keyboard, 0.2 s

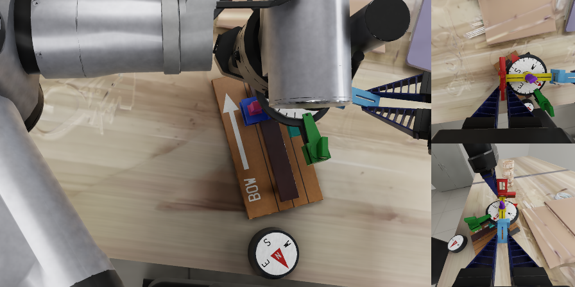R 293 665 174, -85 49 20, 28 7 96, 22. L 131 655 201, 6 98 20, 96 0 -29, 17. Camera 847, 12 98 16, 99 -12 0

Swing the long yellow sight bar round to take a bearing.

R> r5 w1 k1 l3 x4 L> x7
